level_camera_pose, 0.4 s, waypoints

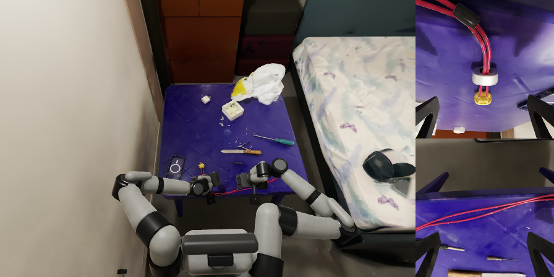R 209 1073 397, 1 100 1, -100 1 0, 89. L -4 1148 462, -8 88 46, -97 4 -24, 89. Camera 1211, 1 85 53, 100 -1 0
R552768349501600501400501500089 L499787365492588546403504476089

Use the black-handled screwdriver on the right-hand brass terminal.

L499787366491587548402501481089
